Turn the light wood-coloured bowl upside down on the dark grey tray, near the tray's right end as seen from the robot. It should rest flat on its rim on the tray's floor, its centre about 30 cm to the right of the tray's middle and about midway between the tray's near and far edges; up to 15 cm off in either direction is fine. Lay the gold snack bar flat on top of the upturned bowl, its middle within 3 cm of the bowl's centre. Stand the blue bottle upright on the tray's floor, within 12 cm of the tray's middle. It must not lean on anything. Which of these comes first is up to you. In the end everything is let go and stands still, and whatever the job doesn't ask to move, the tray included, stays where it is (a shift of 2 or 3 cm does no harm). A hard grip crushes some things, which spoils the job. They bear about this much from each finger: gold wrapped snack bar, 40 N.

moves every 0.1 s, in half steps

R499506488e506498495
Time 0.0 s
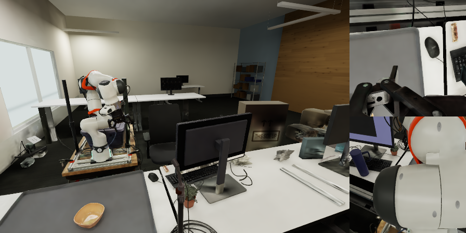C516 R409606517518596521595477520084e327532601

R495524458497506502500e521494481
R489552412495512504500e542488457
R476588356492520506500e565484424
R456626311492524509500e581482386
R433656281493526508500e580488349
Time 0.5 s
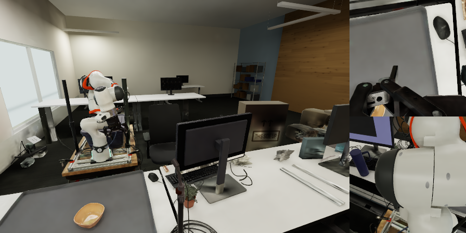C516 R405617498519597514597480510084e334531592

R446622337497518505500e557492374
R432630332497518502500e541502354
R416636324494520499500e518514341
R391654306489524496500e496526323
R415616356495518497500e490524361
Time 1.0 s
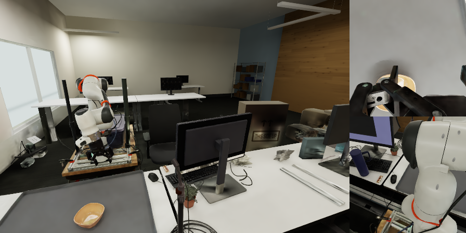C516 R389645466521598507598480494084e339531566

R404628361495518494500e468536352
R399626364491520489500e441548356
R385626359485524484500e412558358
R374626365484528480500e388566367
R386610383486526478500e385570385
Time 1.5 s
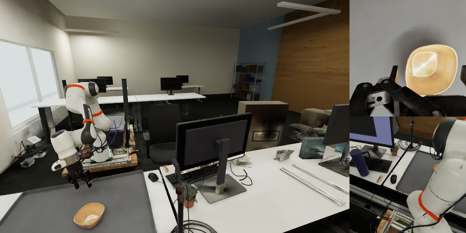C516 R366669444527596497594473479084e330539543

R420584408488520479500e398564412
R458548434490512485500e428546444
R488516456493504491500e462526471
R505494474495500497500
R509484485
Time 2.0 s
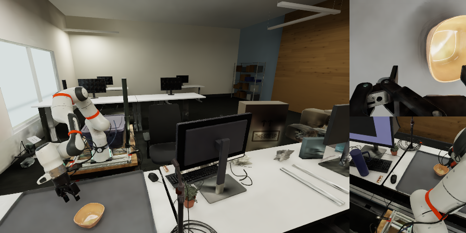C516 R358680435535593492589464473084e318547532

R507484489
R502486493
R499488493
R498490494
R496492498
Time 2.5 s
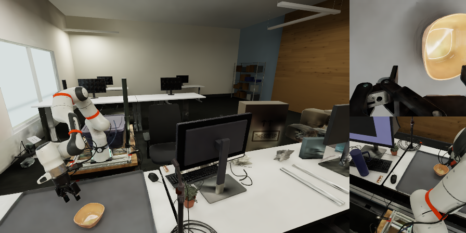C516 R359679434535593491589464474084e318547532

R496494501
R495496504
R495496504
R497498502
R498498504
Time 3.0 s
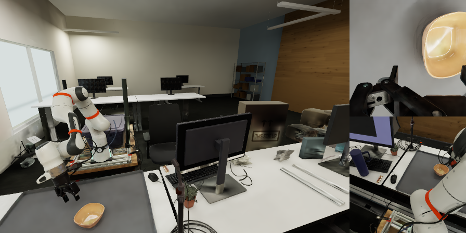C516 R358678433535593490590464474084e318546533

R499500506
R499500506
R499502506
R499502506
R499502506
R499502506
R498500504
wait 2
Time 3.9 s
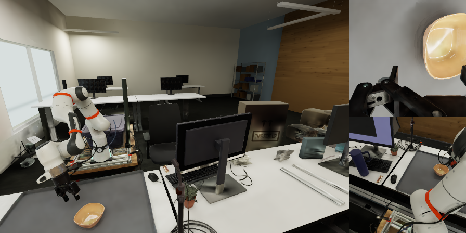C516 R358678434535593490590464474084e318547532

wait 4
R518534494500498500500e497520474
R550602486500496500500e496564427
R567640485500494500500e498588403
R564630481e499584407
R547600479
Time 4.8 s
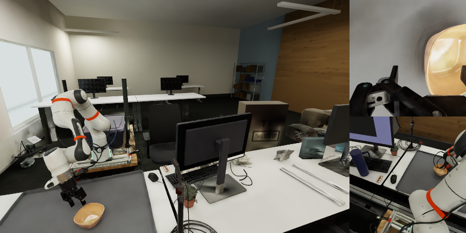C516 R365690436533594492591466477084e319551526

R522558473
R505526468
R501514469
R506512478
R510516490
